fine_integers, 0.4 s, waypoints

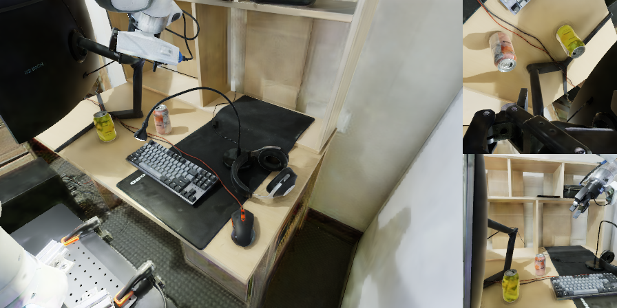R 511 166 365, 6 59 -80, -75 56 36, 88. Camera 94 -466 628, 62 44 -65, 58 -82 0
51114,16555,36471,-10896,24915,7804,8840

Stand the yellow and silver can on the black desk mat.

50597,30436,23931,-15613,19857,7985,8840
